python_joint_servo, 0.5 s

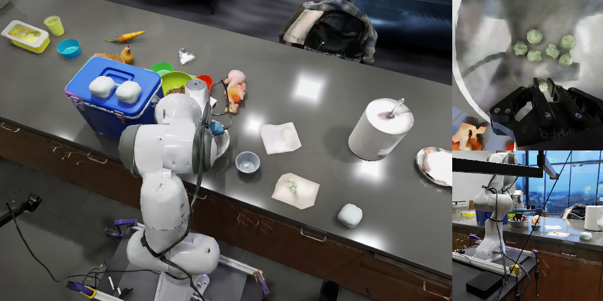R joints 13 15 1 -129 0 145 -19, 530 132 17, 0 0 -100, -54 84 0, 24. Camera -138 -203 1141, 49 16 -86, 32 -95 0
arm.servo_j([0.229, 0.265, 0.016, -2.245, -0.004, 2.524, -0.325])
arm.gripper.move(0.024)

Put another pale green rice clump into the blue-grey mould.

arm.servo_j([0.218, 0.092, 0.012, -2.222, 0.001, 2.321, -0.344])
arm.gripper.move(0.025)
